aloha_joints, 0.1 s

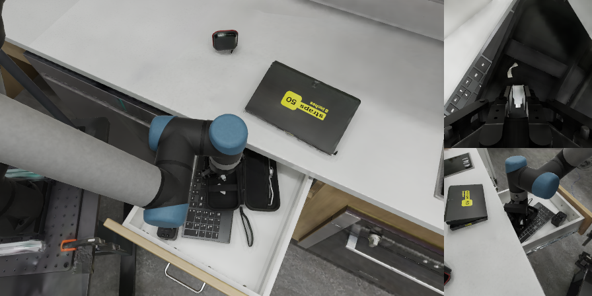R joints -190 -60 112 -138 -84 -123, 554 64 -109, -5 12 -99, 92 39 0, 16. Camera 531 -243 653, 4 45 -89, 100 -8 0
[-3.317, -1.053, 1.963, -2.413, -1.467, -2.148, 0.19]

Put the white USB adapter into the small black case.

[-3.318, -1.066, 1.964, -2.401, -1.467, -2.149, 0.04]
